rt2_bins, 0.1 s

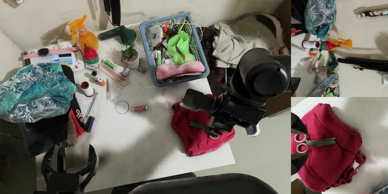R 251 -211 106, 1 0 -100, 85 -53 1, 37. L 264 218 184, 95 -18 -25, -18 -98 2, 94. Camera 157 29 820, 30 -6 -95, -18 -98 0

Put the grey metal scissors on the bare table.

0 128 130 122 128 129 134 163 128 128 128 128 128 128 0
